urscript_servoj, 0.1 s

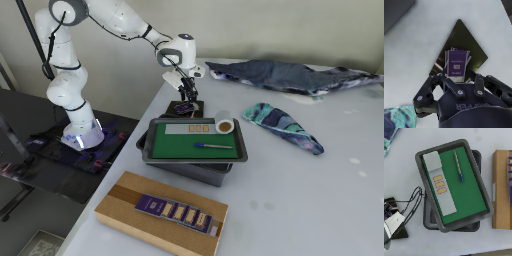R joints 21 4 9 -130 1 135 -24, 460 265 63, -1 2 -100, -79 62 2, 70. Camera 805 -671 714, -25 73 -64, 95 32 0
servoj([0.3590, 0.0755, 0.1560, -2.2625, 0.0130, 2.3495, -0.4206])
rq_move(53)

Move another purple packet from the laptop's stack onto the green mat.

servoj([0.3639, 0.0814, 0.1556, -2.2788, -0.0076, 2.3714, -0.3836])
rq_move(54)
